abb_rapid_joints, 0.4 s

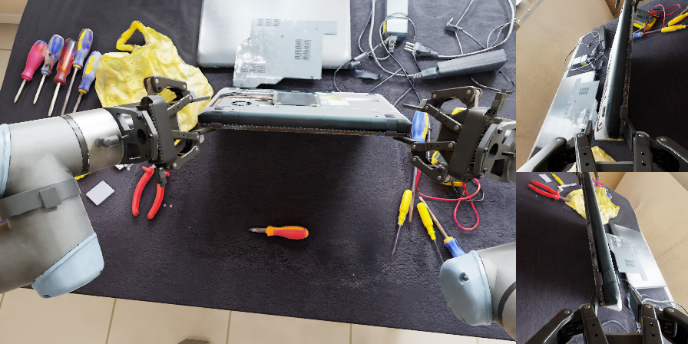R joints -71 -102 -135 14 115 -64, 525 -148 165, 49 62 -62, 84 -14 53, 48. L joints -66 -91 -140 -16 42 103, 515 175 168, 55 -57 -62, -82 -20 -54, 48. Camera 257 38 702, 30 7 -95, 10 -99 -4
T_ROB_R: MoveAbsJ [-71.4,-102.2,-135.1,14.3,115.0,-64.4], vmax, fine, tool0;
T_ROB_R: g_MoveTo 47.7;
T_ROB_L: MoveAbsJ [-65.6,-90.7,-140.2,-15.8,42.1,103.0], vmax, fine, tool0;
T_ROB_L: g_MoveTo 48.1;

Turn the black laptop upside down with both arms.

T_ROB_R: MoveAbsJ [-71.9,-102.1,-133.3,11.9,115.5,-64.4], vmax, fine, tool0;
T_ROB_R: g_MoveTo 47.4;
T_ROB_L: MoveAbsJ [-66.1,-91.0,-138.2,-17.8,42.3,102.2], vmax, fine, tool0;
T_ROB_L: g_MoveTo 47.4;
